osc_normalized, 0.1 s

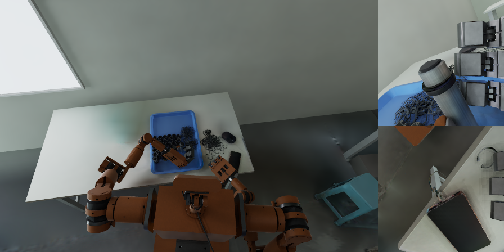R 327 -191 43, -19 -45 -87, -96 26 7, 86, tips -130 -42 140, -189 -136 122, -167 -169 125, -141 -194 112. L 541 105 66, 98 -17 -10, -15 -97 20, 26, tips -135 63 125, -126 99 122, -98 121 122, -74 144 110. Camera -166 12 1399, 56 4 -83, 6 -100 0

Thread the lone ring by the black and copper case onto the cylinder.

[-0.009, 0.007, -0.002, -0.004, -0.002, -0.018, -0.50, 0.000, 0.000, 0.000, 0.000, 0.000, 0.000, 0.000, 0.000, 0.000, 0.000, 0.000, 0.000, 0.000, 0.000, 0.000, 0.000, 0.000, 0.000, 0.58, 0.000, 0.000, 0.000, 0.000, 0.000, 0.000, 0.000, 0.000, 0.000, 0.000, 0.000, 0.000]
